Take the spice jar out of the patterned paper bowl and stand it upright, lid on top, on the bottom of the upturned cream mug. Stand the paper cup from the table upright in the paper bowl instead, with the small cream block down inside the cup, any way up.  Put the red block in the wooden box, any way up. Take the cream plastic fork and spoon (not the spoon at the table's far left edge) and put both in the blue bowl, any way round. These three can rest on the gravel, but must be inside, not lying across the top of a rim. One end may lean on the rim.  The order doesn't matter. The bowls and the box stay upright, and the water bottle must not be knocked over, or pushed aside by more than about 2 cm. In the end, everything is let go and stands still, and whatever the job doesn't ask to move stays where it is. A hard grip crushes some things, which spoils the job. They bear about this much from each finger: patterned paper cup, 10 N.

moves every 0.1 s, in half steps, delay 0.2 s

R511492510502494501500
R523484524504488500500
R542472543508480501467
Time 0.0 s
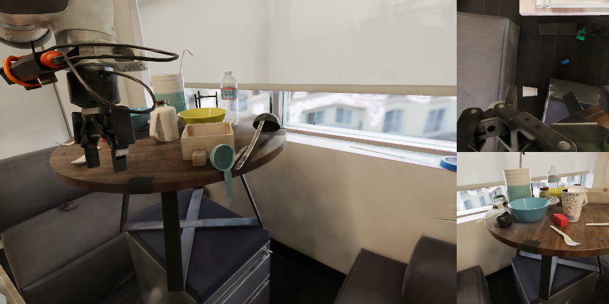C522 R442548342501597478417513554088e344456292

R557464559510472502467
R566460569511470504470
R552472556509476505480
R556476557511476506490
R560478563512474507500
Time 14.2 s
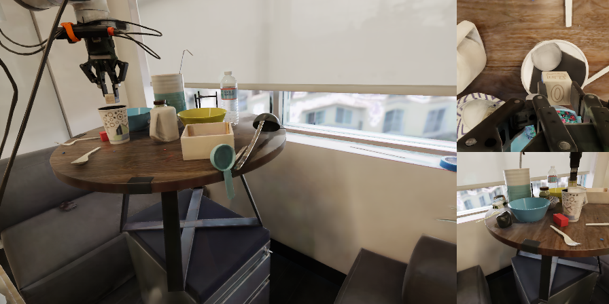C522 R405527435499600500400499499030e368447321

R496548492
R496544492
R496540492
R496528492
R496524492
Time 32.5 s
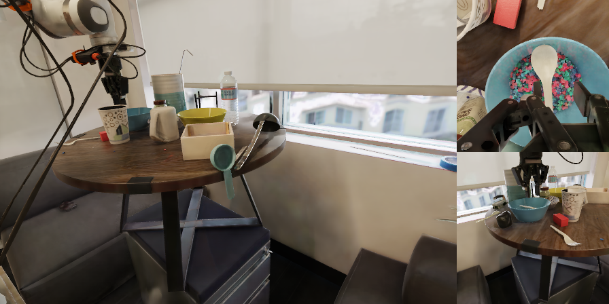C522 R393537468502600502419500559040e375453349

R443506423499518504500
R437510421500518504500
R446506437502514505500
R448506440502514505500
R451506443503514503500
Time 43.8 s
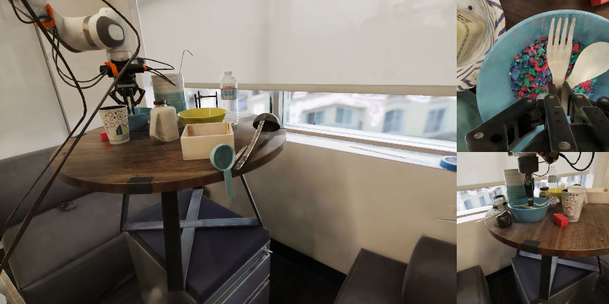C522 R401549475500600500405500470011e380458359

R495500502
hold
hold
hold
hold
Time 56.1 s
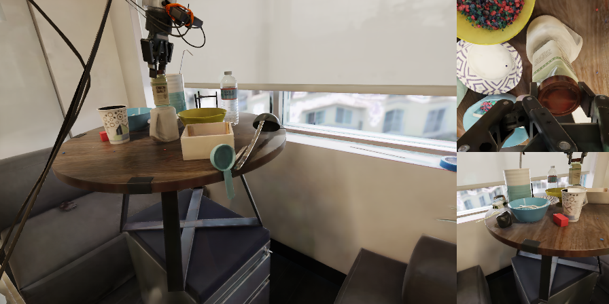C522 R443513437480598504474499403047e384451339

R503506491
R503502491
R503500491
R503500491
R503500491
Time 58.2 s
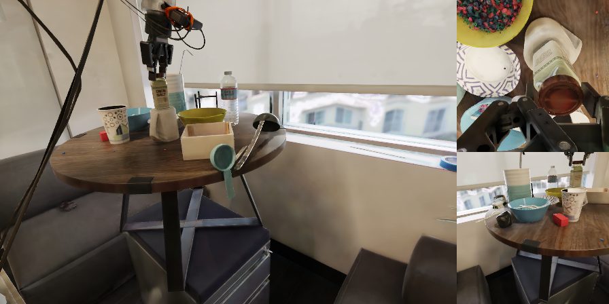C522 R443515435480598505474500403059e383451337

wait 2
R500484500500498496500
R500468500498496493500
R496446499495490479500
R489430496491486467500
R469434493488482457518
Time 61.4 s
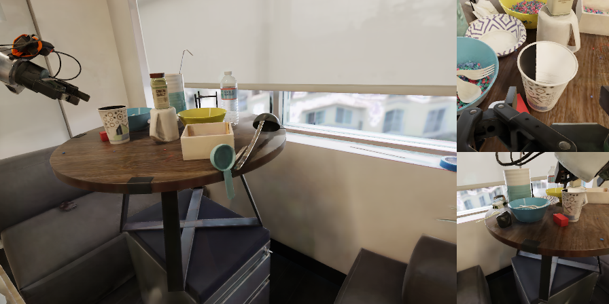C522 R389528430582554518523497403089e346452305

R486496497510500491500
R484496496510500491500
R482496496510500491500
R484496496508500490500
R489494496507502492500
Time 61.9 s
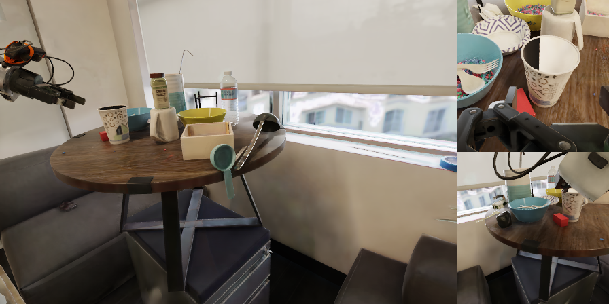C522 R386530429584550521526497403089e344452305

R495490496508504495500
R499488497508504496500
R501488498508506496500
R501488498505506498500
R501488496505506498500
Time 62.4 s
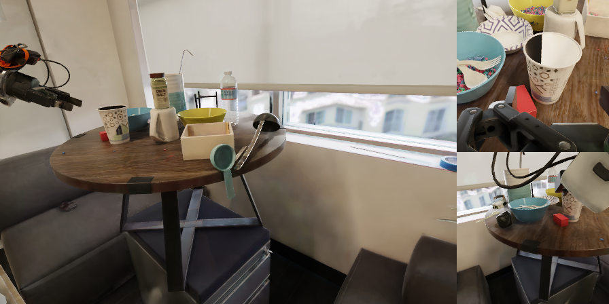C522 R384531429585547523528498404089e344452305

R500488500505504498500
R497490501
R497492503
R495496502
R497498501
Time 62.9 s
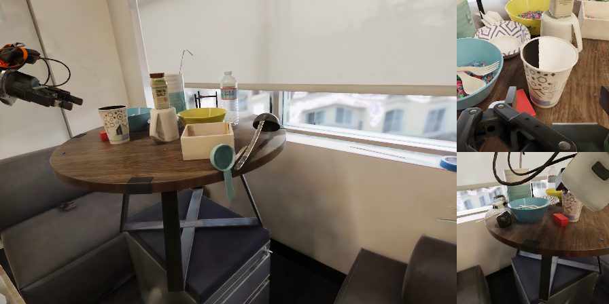C522 R384530429586545523525500403089e344452305

hold
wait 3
R506510502
R514518503
R531536507
R547552511
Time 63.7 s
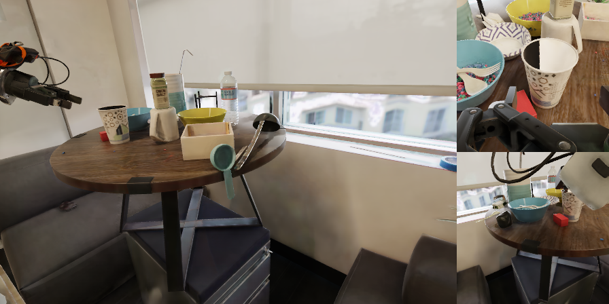C522 R384529429586545523525500403088e344452305

R562562517
R568566523
R569562526500498506500
R564556524500498506500
R546542519500498506500
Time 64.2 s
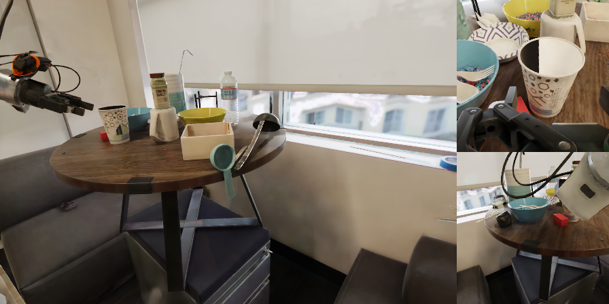C522 R392536431588543522524499403088e346451311

R539538516500498506500
R533532514502498507500
R530528516502498507500
R527526512502498507500
R524524511500498506500
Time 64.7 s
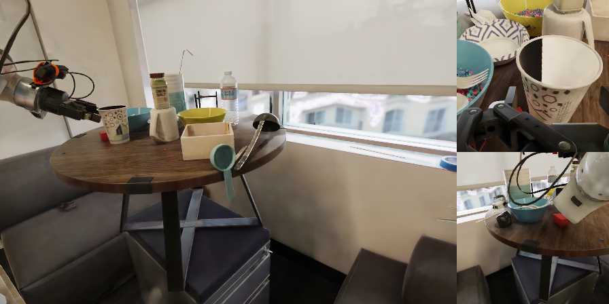C522 R401542433588543521524499403088e349449318

R523522508500496506500
R523520508500496506500
R521520506502498507500
R520520503502498507500
R516520502502498505500
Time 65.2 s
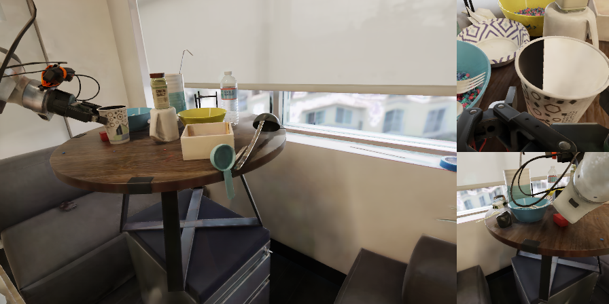C522 R404543434587544521524499403088e351449320

R512518502
R510516502500496504500
R506516500500496506500
R506514500500498506500
R506514500
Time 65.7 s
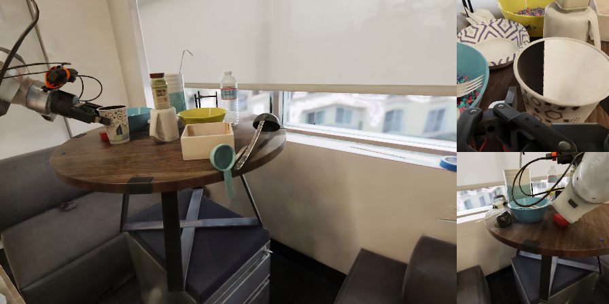C522 R406544435587543521524499403088e352449322

R507514498
R507512498
R505508498
hold
hold
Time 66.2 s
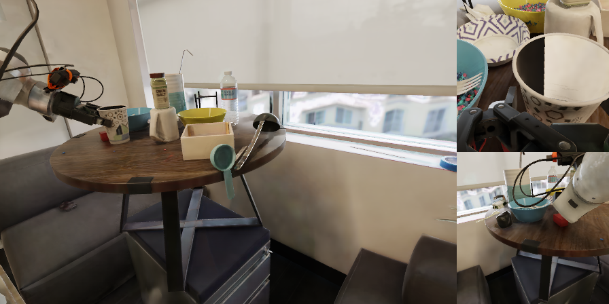C522 R407546435586546522524500403088e352449322

R498496499
R500496500
R500496500
R500496500
R500496500
R500496500
R500496500
R500496500
R498496499501500498490
R498496499501500498490
R498498499500500500492
hold
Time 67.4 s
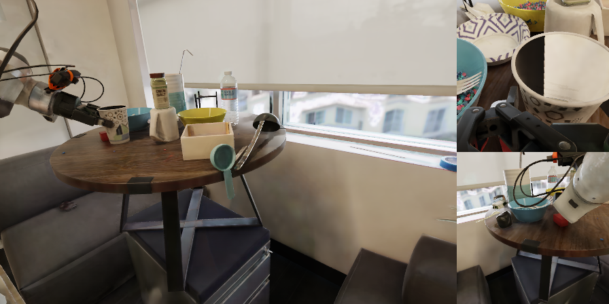C522 R407546435586546522525500403082e352449322

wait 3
R499498497
R499494497
R499482497
R499474497
R511454500
R522440499
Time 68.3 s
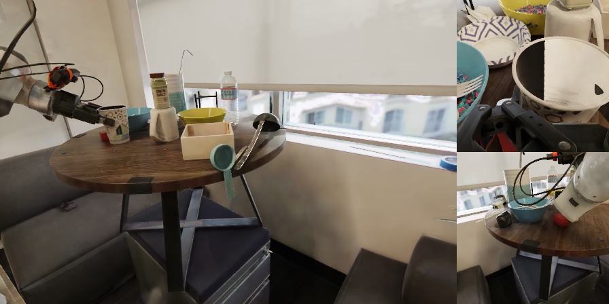C522 R407545435586545523525500403078e351449320

R540422508
R553410518
R563414538
R566424557500504504500
R564454575498504506500
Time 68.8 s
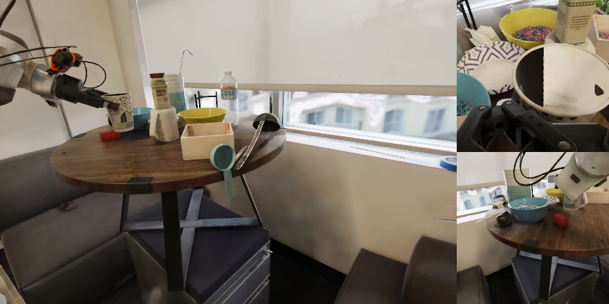C522 R414532436587543523526500403078e349449316

R561482589498504506500
R554504590497504508500
R557518594495504507500
R558522596496504505500
R556520591497506503500
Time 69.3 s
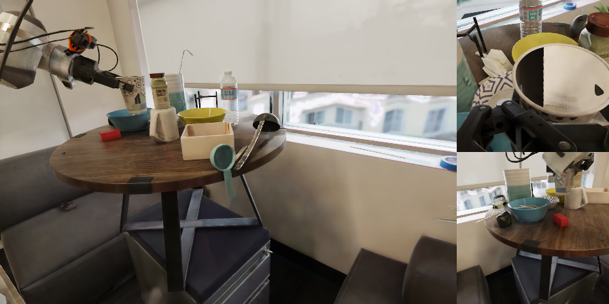C522 R423521447587544524526501403078e354449322

R560524591497506503500
R565526590499506504500
R560526580499506504500
R558542573499508504500
R556556568499508502500
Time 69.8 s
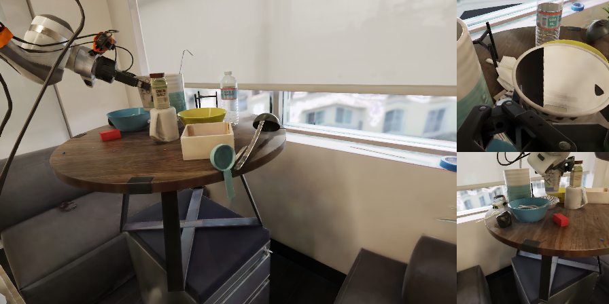C522 R432522461586545524526500404078e367449335

R546570555499508502500
R537578544501508503500
R529578532503508503500
R521570523504508501500
R515554516504508501500
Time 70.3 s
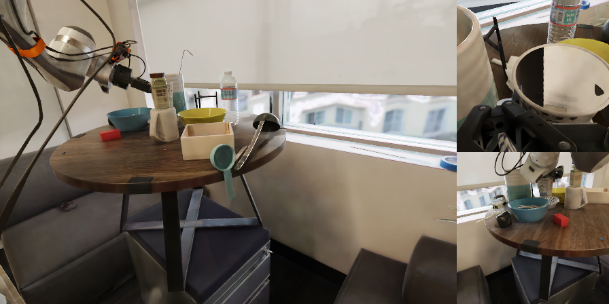C522 R439530470586545523526498404078e377452345

R513546511504508501500
R511540510504508500500
R510536508503508499500
R511532506503508499500
R510530502503508499500
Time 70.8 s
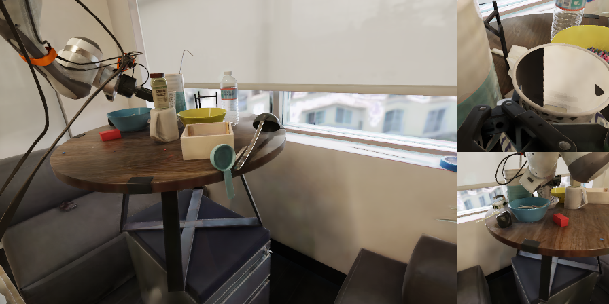C522 R440538471586546523526499403078e381454350

R511530500503508499500
R510530495503508499500
R510528495503506499500
R509528493503506499500
R507526492503506499500
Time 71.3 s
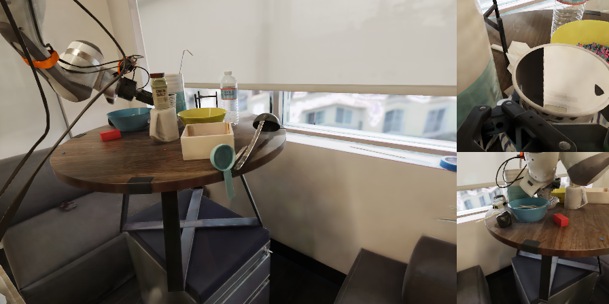C522 R439540471586546522526499403078e382455351

R507524492503506499500
R507522494504506500500
R508520496504506500500
R508518496503506499500
R508518496503506499500
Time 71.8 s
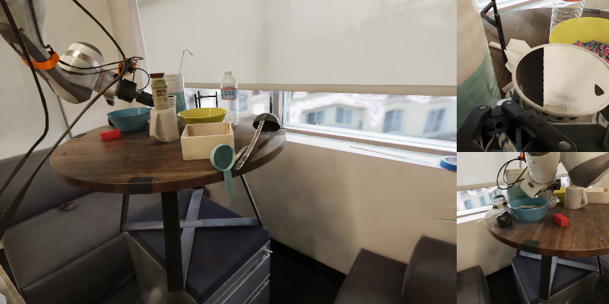C522 R439542471586546522526499403078e382455351

R508518496503506499500
R508516496503506499500
R504512500
R504508501
hold
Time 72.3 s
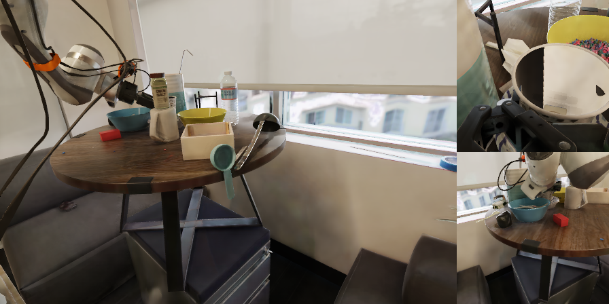C522 R440543470586546521524500403078e383455352

R501498503
R500496504
R500496504
R501498503
hold
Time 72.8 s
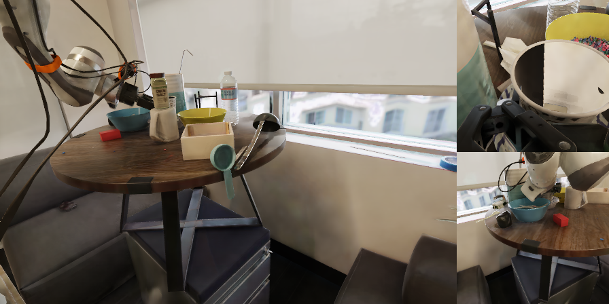C522 R440544470587545520523500403078e383456352

hold
hold
R500500500500500500510
R500500500500500500510
R500500500500500500508
hold
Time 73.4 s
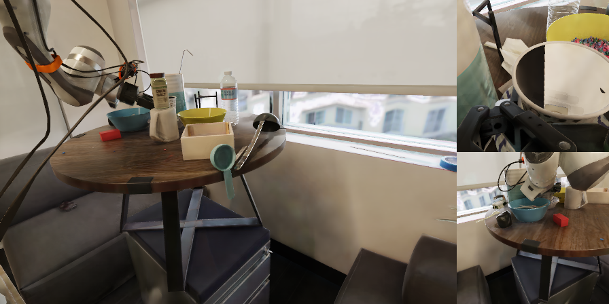C522 R440544470587546520523500403084e383456353

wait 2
R497498497
R493498495
R487498489
R480498480
R469494474
R459488468
R444472462
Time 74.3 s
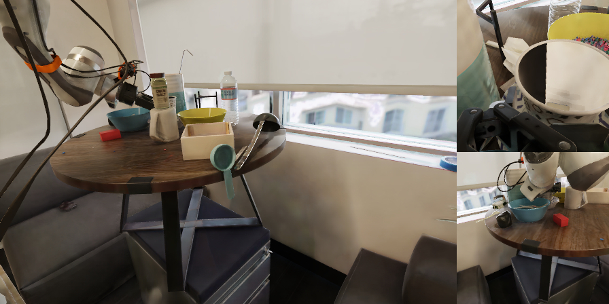C522 R439544471587546521523500403088e383456352

R429458456
R416452450498500506472
R410450443496496511472
R423456442494494511475
R429470439490488520486
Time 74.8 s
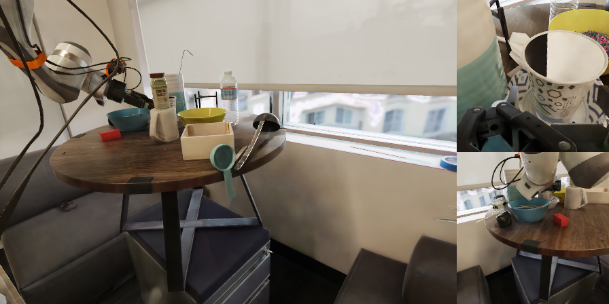C522 R429540469586547522524501403080e378453349

R429488433488480532500
R430498429485476541500
R436498425484474543500
R440498425484472543500
R438500426484472543500
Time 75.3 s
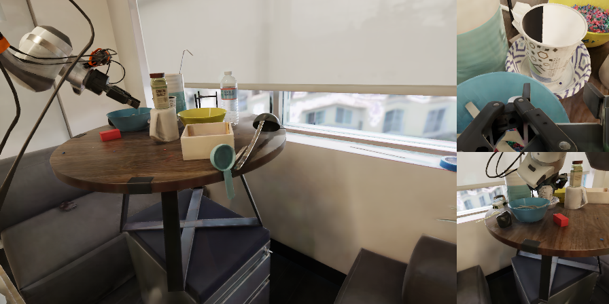C522 R414538462573563524532500405060e367449337

R435502429482470542500
R431504432482470542500
R433504439484472539500
R439504445485474535500
R450504452487478529500
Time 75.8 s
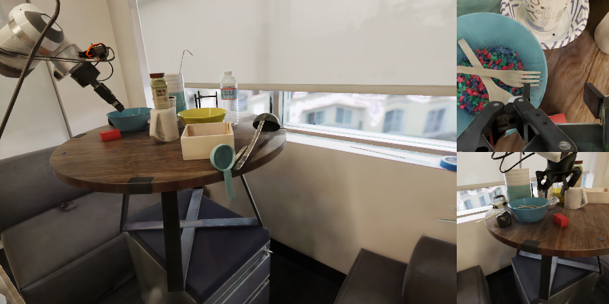C522 R403539451548585523546498411060e360448324

R459502455487482525500
R466502460488484521500
R471500464491486518500
R474498467493488514500
R477496470493490512500
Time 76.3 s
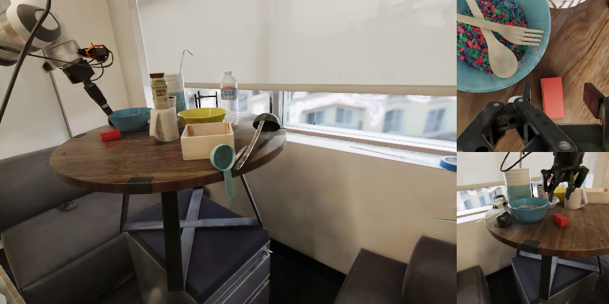C522 R395541445530593519556499417060e360447319

R482496474496492511500
R481494476496492511500
R481494476496492511500
R483494477496494511500
R485492482497496508500
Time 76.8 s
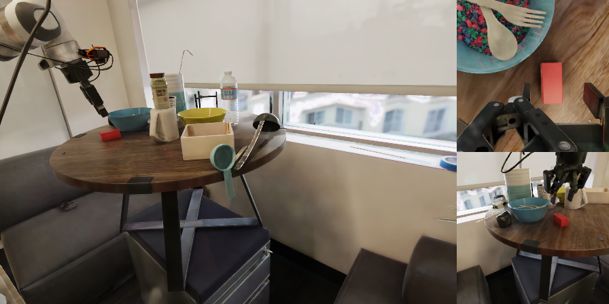C522 R392542443524596516560499420060e361447318

R490490486500496506500
R492488488500496504500
R493488489
R493488489
R497490490
